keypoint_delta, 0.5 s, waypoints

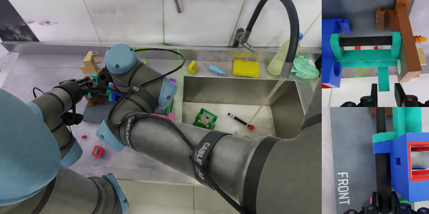R -139 673 398, -10 98 20, 20 -17 96, 21. L -289 605 446, 15 59 79, -98 -1 19, 26. Camera 1020, -4 88 48, 100 4 0

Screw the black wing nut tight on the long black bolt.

R500500500504496520496504480 L492467456506499500497499501
